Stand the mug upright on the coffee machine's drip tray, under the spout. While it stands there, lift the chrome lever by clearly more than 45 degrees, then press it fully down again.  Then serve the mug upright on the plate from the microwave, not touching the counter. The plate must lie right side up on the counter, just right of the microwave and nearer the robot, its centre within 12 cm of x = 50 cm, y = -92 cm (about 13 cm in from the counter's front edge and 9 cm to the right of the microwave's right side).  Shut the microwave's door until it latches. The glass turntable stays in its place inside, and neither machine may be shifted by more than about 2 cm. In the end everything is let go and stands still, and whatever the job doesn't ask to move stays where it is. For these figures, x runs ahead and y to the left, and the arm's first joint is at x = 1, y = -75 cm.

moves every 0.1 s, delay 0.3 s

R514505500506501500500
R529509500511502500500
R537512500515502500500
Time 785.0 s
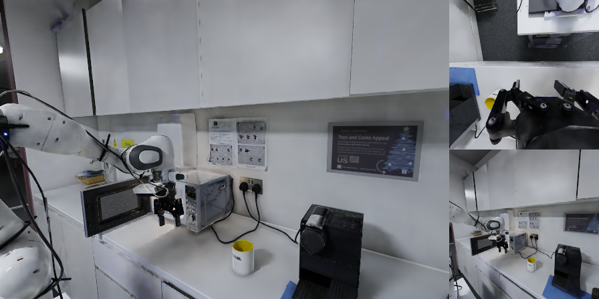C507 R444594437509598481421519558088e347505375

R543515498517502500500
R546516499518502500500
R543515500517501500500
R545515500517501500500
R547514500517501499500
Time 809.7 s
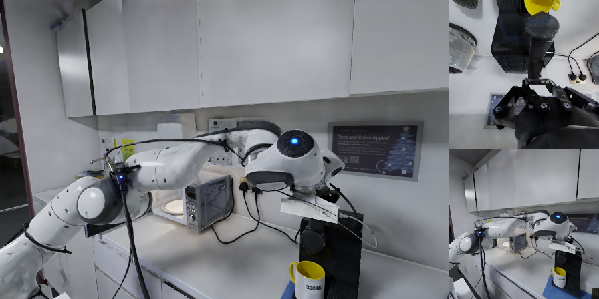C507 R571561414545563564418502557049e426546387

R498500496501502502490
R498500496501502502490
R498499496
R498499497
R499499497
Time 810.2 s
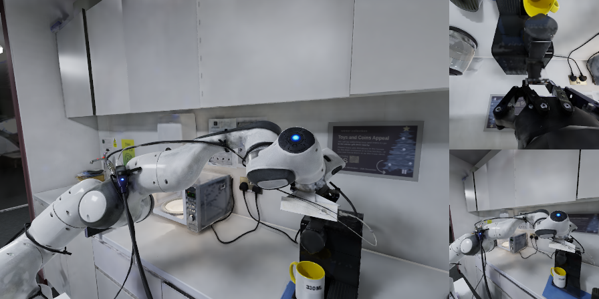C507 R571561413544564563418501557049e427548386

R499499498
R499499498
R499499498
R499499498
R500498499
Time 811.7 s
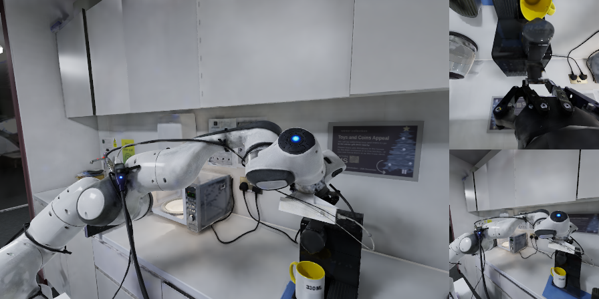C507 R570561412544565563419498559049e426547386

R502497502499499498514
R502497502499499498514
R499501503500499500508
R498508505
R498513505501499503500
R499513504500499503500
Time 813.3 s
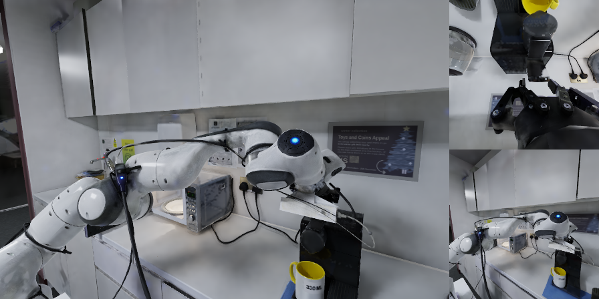C507 R572560415546561565418499558063e426547387

R500492499506501496462
R499492498504501497462
R500493498503502497465
R500494498503502498474
R499497498503501499483
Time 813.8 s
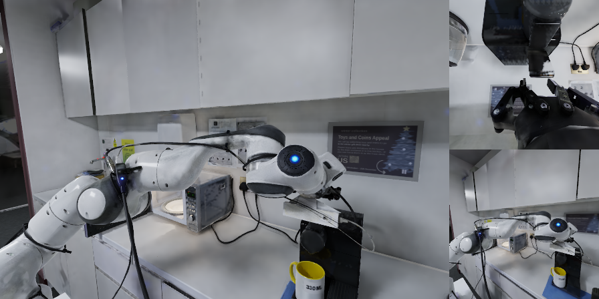C507 R574557418549549572418499557055e425545387

R499500499502501499492
hold
R500502500
hold
hold
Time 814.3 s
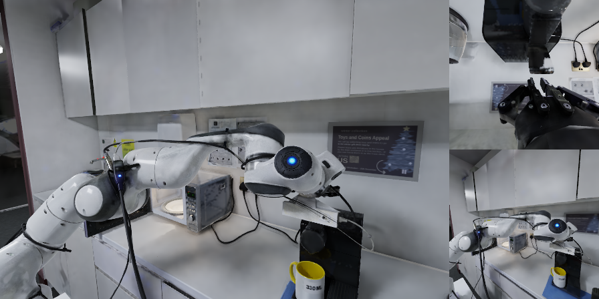C507 R574555418551545573418499558024e424543387

hold
hold
hold
R496503492
R492507485
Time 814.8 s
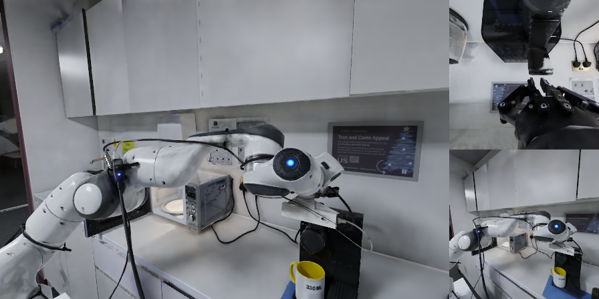C507 R574556418552545573419499558024e423541388

R487511479
R484513476
R483516476
R483518478
R484522481
R486523485
R489519489
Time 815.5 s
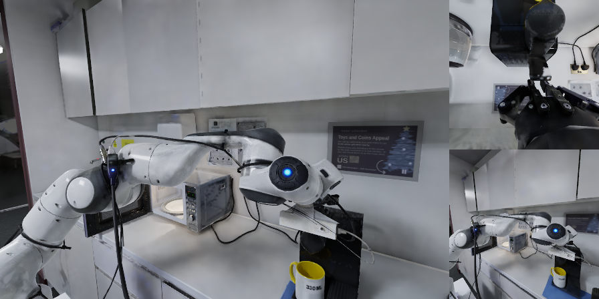C507 R571560412552545572419500558024e420537387

R492516492
R494513494
R495511495
R496510496
R497509497
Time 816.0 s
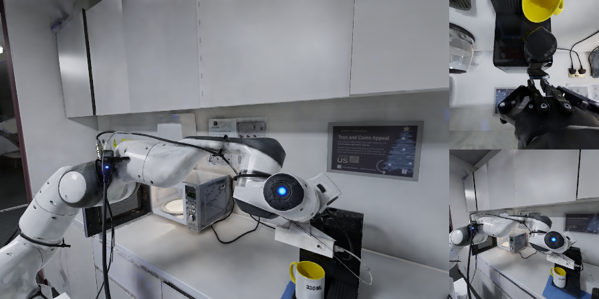C507 R567567407552545573419500558024e417533387

R498509497
R499509497
R499507498
R500505498
R500505498
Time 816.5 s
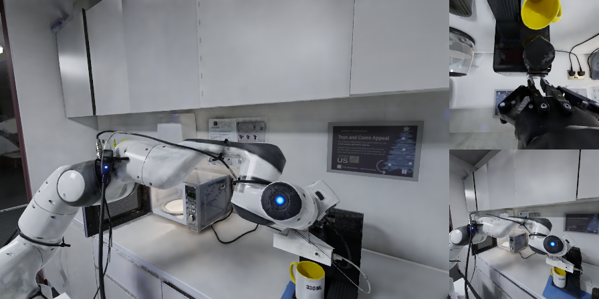C507 R566571406552545573419500558024e417533387

R500505498
R500505498
R500505498
R500505498
R500505498
R500505498
R500505498
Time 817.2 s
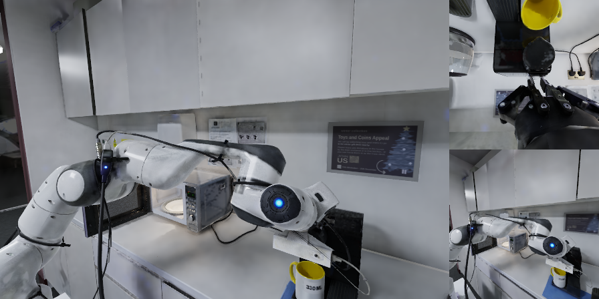C507 R566571406552545573419500558024e416532386

R500505498
R500505498
R500505498
R500504498
R485491495499500502500
R470478492500500503500
R457482498501499505500
R448486507502499507500
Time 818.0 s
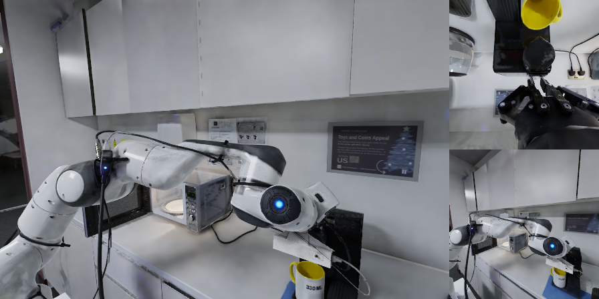C507 R566571406552544573419500558024e416532386

R444490517503498508500
R453492519503498507500
R454494520504498507500
R454496519504499507500
R451497519504500508500
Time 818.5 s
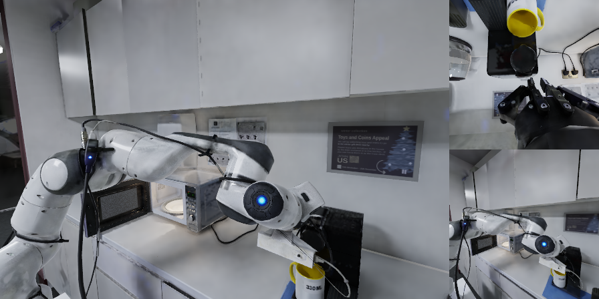C507 R554571406549547574419494558024e408524386

R459494515503500507500
R459493515503501507500
R459493516504501507500
R456495517504501508500
R464493514503502507500
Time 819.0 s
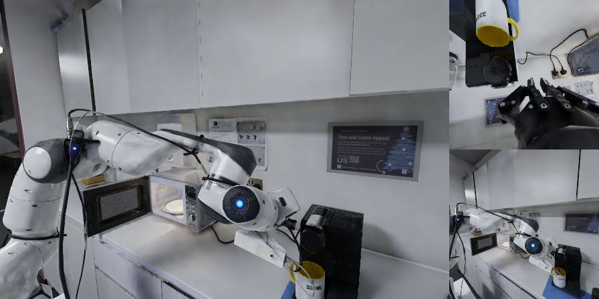C507 R539575413543548577418485555024e398517388

R463492514503502508500
R461492514504502508500
R458493516504502509500
R466492512503503508500
R465492513503503508500
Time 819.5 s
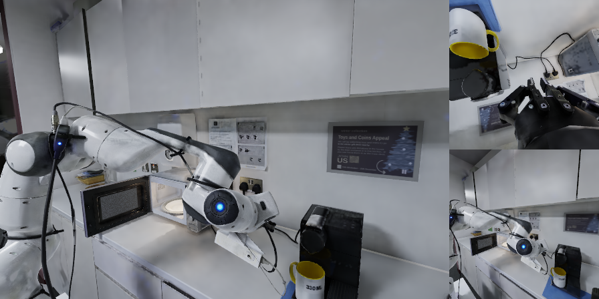C507 R527579419538548579418478553024e389512388

R463492514504503508500
R460493515504502509500
R468491512504502507500
R467491512504502508500
R466492512504503508500
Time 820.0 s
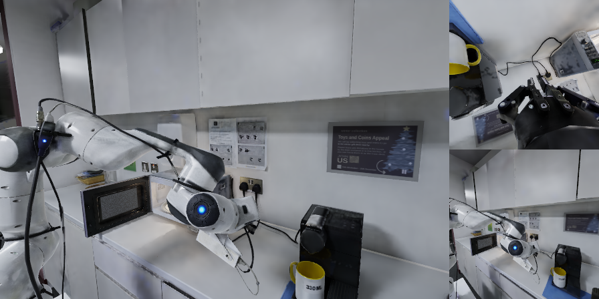C507 R511583426533549581420469551024e380508387

R462494515504503509500
R469491512503503507500
R468490513504503508500
R467490513504503508500
R464492515505503509500
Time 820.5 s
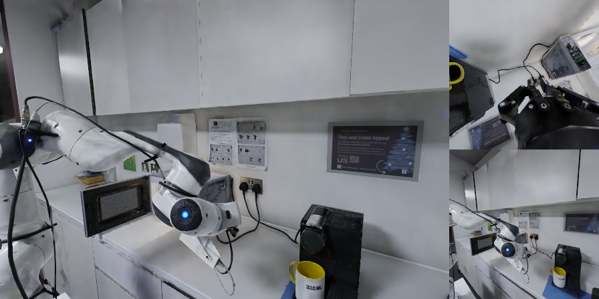C507 R497587433527549583422460549024e371506385

R472490512504503507500
R471490514504503508500
R470490516505504508500
R467491519505504509500
R476489515505504507500
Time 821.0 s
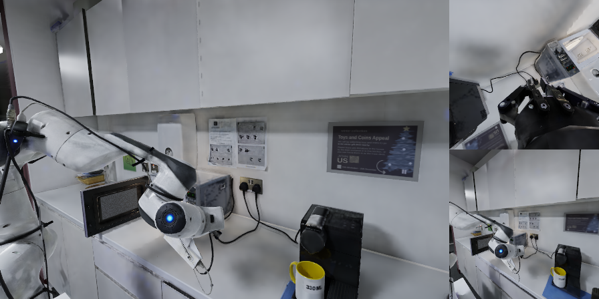C507 R483591438522549585425452547024e363505384

R476488517505505508500
R476488520506506509500
R473490525506506510500
R481488520505505508500
R481488522505506508500
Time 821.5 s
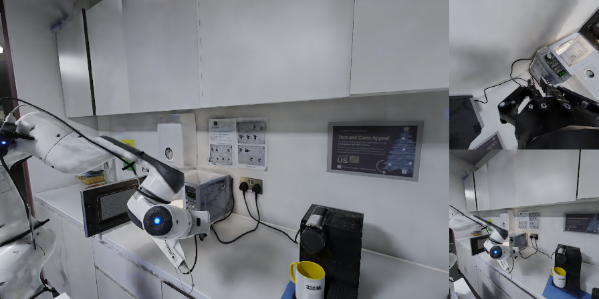C507 R470595445517549586430445545024e355504382

R481488524505506509500
R478490529506507510500
R476491534506507511500
R476492536506507512500
R478492537505508512500
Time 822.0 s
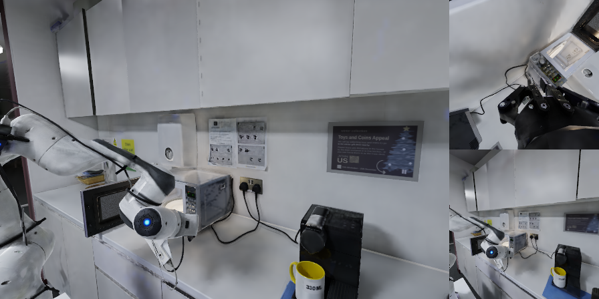C507 R460598452515548586435439545024e350505381

R480491539505508513500
R482491541505509513500
R483491543505509513500
R492487532505507510500
R494488534505507510500
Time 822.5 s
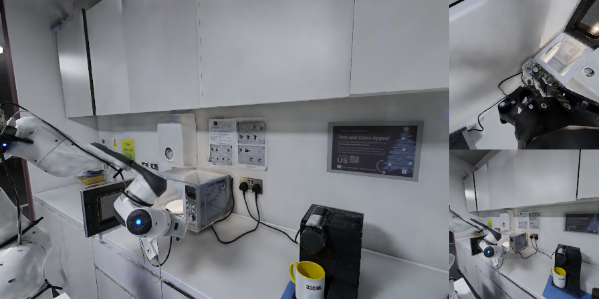C507 R447603464513548587445430546024e347505381

R496489538505508511500
R494492545505509513500
R497491539504508511500
R500492543503508512500
R503492547504509512500
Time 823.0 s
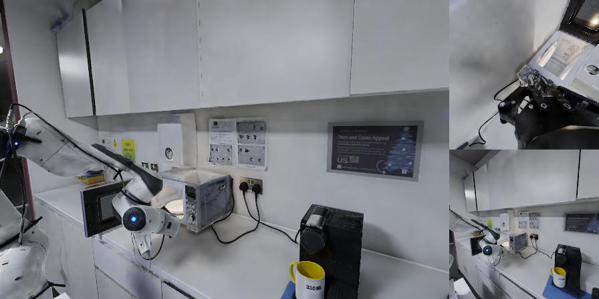C507 R438606477512547587457424548024e346505382

R503492554504510514500
R505492549504508512500
R505493551504508512500
R506493554504509513500
R504494559504511514500
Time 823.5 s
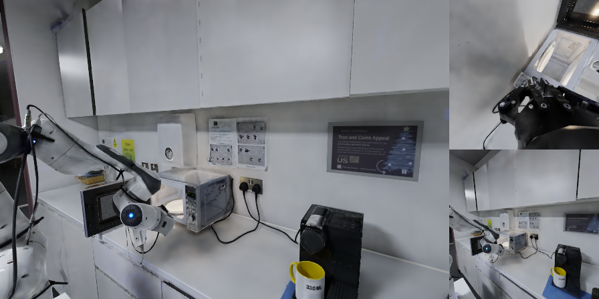C507 R432609489513549586468419550024e349505386

R505493552504509513500
R504494554504509513500
R504495556504510514500
R504495559504511514500
R504494554504509512500
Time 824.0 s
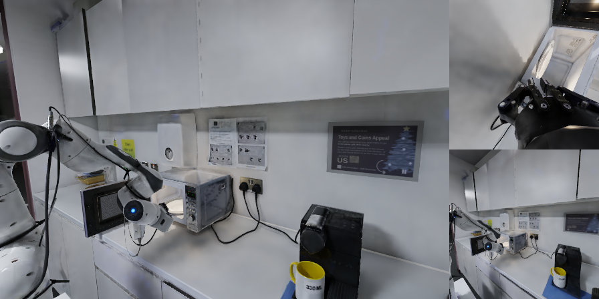C507 R427613502513550586480417552024e355505393

R505494551504509512500
R508493546504509511500
R509492543504509510500
R509490540504508509500
R509489537504507509500
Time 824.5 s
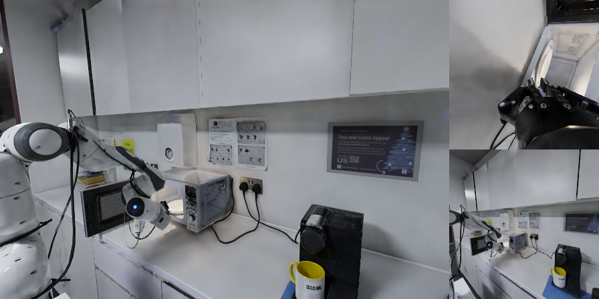C507 R423616514513551585493415552024e361506400

R510488533504507508500
R510487530504507507500
R510487529504507507500
R510487528504506507500
R509487528504506507500
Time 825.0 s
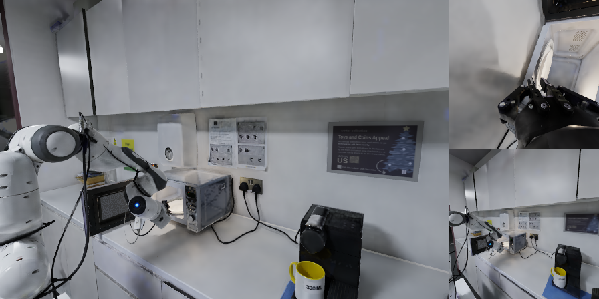C507 R422618522513552584500415553024e365508405

R510486526504506506500
R511486524504506505500
R512485521504505505500
R512484519504505504500
R512484518504505504500
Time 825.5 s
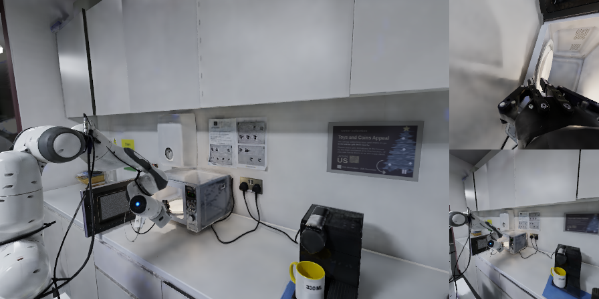C507 R421619525513553584503415553024e366508408

R512484518504505504500
R511485517504504504500
R508490512503503503500
R506495507
R503499502
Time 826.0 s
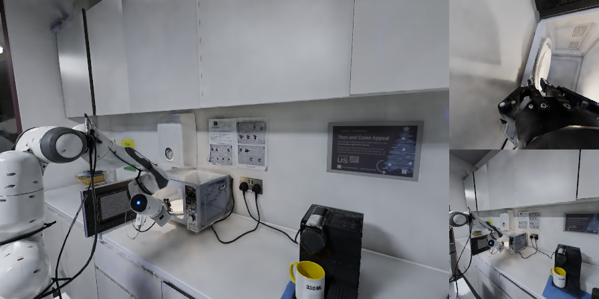C507 R422617528513552585506414551024e367509409

hold
hold
hold
R499499499
R499499498
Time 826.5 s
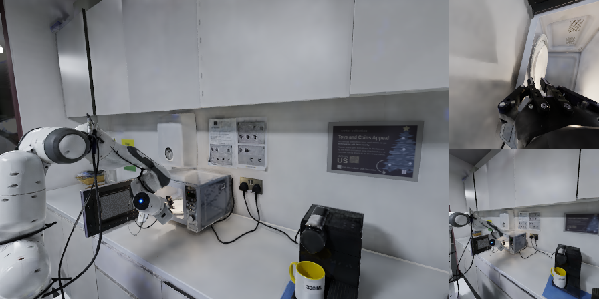C507 R424615530514550585510414549024e368509410

R499499498
R499499498
R499499498
R499499498
R499499498
R500502506
R501504513
R502507519
R504510524
R507513526
R508515526
R509514524
R509511523
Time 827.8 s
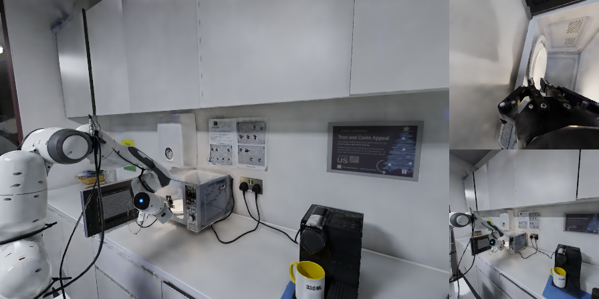C507 R423616534514549586510413548024e369510412

R509508522
R508506522
R508506521
R508507520
R507510519
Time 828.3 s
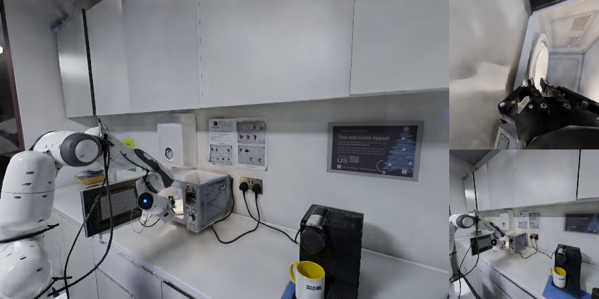C507 R425618539513550586510413549024e373513416

R508511519
R507511519
R507512518
R506512518
R506511518
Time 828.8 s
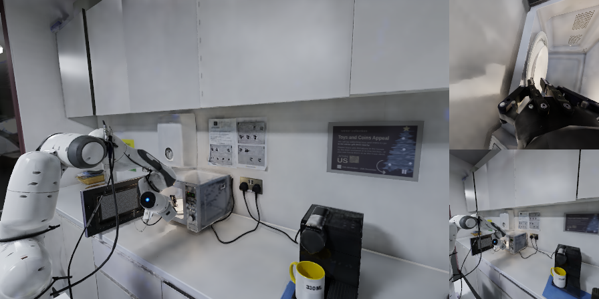C507 R426619545514549586510413548024e375515420

R506511518
R506510518
R506509515
R506508511
R506506508
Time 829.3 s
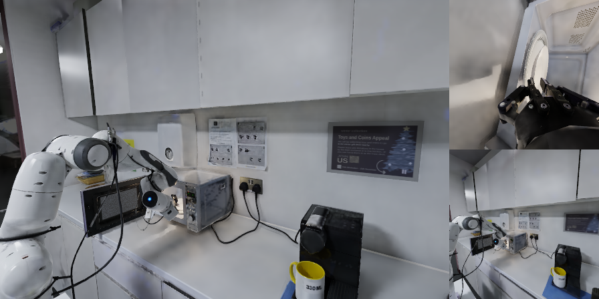C507 R426619549514549586510413548024e377517423

R505506506
R505505506499500498476
R505505505499500498476
R504505505499500498479
R503502505500500499489
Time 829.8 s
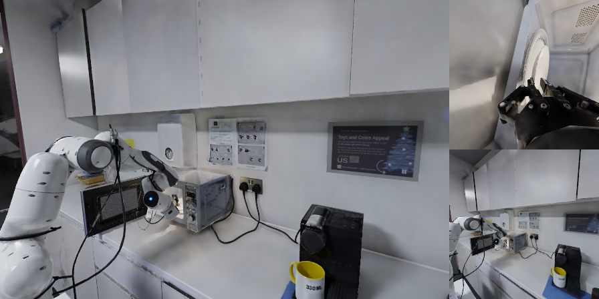C507 R427620551514550586510413549023e378518425

R502500503500500499493
R501500501500500500493
R500500499500500500493
hold
hold
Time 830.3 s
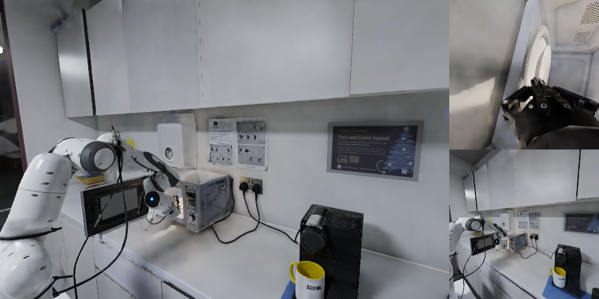C507 R428622553514550585509413549007e379519426

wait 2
R500493498502500500493
R500486498504500499493
R500479498506500499493
R499471499508500499493
R498472499507499499493
R496474499507499499493
R495478499506498500493
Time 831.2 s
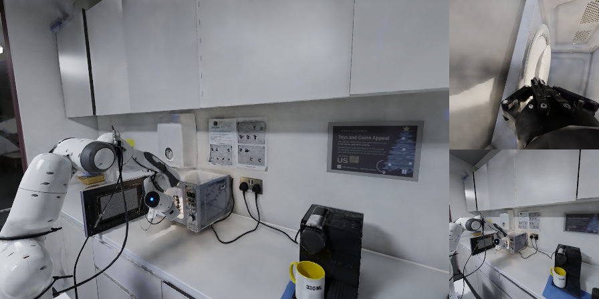C507 R429621552515550586509413549007e379519426

R495481499506498500493
R495483499505498500493
R495484499505498500493
R496485498504499500493
R497488498503499500493
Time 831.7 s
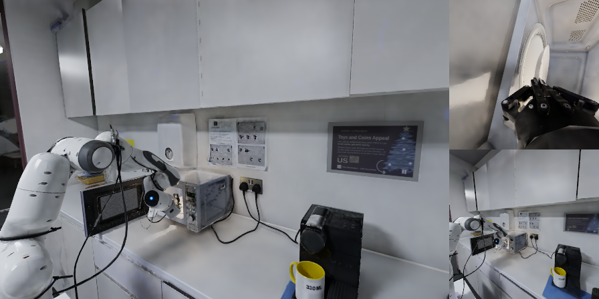C507 R429618553516548586508412547007e378518425

R498493498
R499498499
hold
R502503501
R502503502
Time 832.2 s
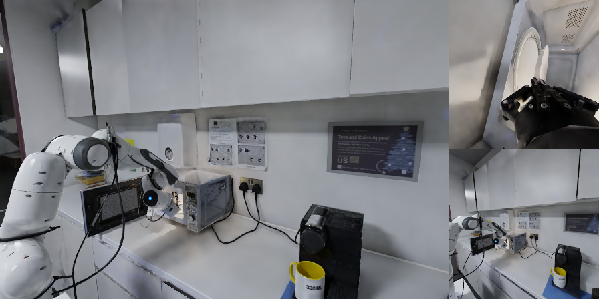C507 R428614552515544589507410543007e377517423

R502502502
R501502503
R501502503
R501502503
R500502503
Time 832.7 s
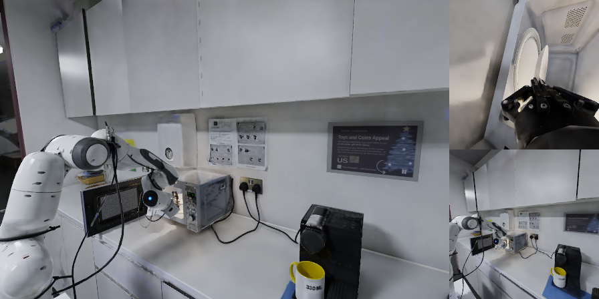C507 R428614552515544589507410543007e376516422

R501502503
R501501503
R501501503
R501500502
hold
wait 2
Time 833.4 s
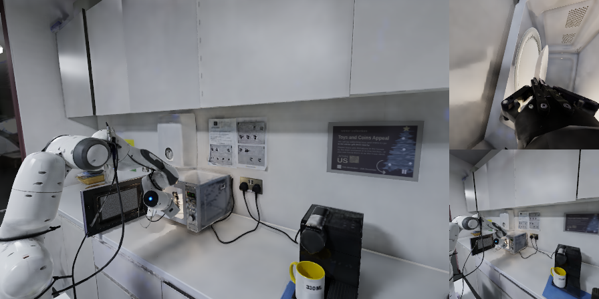C507 R428615552515544589508410543007e377517423

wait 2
R492499487500498500494
R484498474500497500493
R477496461500495500493
R477494460500495500493
R474490454501495500494
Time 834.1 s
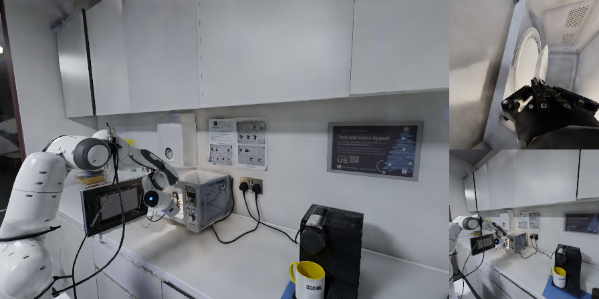C507 R428615552514544589507410543007e376516422

R472487451501495500493
R469487446501494500493
R473488453501495500493
R472488451502495500494
R471488450502495500493
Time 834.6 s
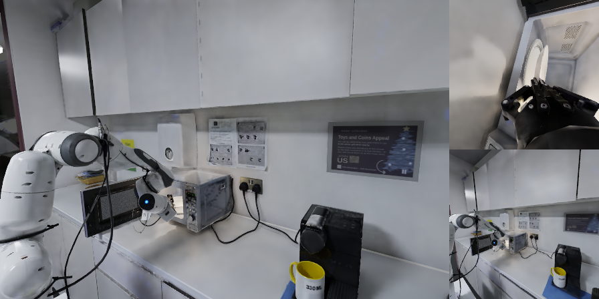C507 R422615543510545589505411545007e373513417

R470489447502494501493
R475489453502495501493
R477489451502495501494
R480489448502494500494
R481490444502492500494
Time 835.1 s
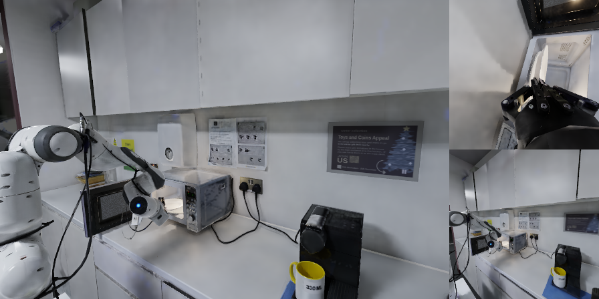C507 R412614528502545589501411545007e364507405

R489493441502490500493
R496495439502488501493
R502496441503488501494
R509499444503487502493
R513501447503486502494
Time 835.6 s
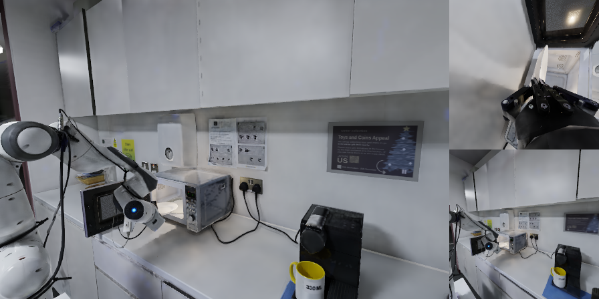C507 R407614513493546588495411546007e356505395

R515502450502485502493
R512501462502489502493
R514502466502490503493
R516503468502491503494
R521504465502490502494
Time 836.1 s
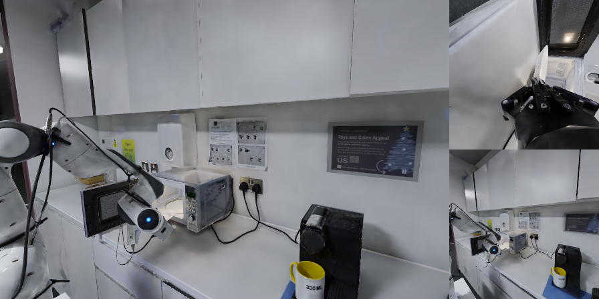C507 R412616494477547585486412545007e357505390

R520503472503493502494
R524503472503495501493
R525503472504496501494
R528502468504496501493
R523500474504497501494
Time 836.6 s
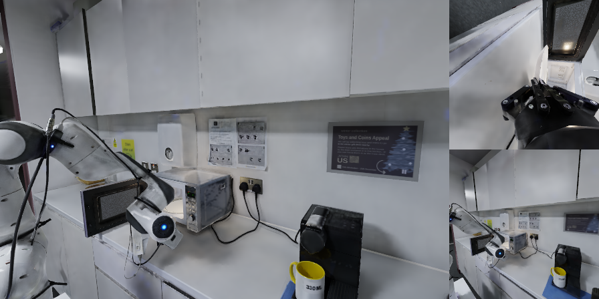C507 R419618480467548582483412545007e362505390

R526500474504500500494
R527500474504502500494
R530499471504503500494
R524498475504503500494
R526498474504504500494
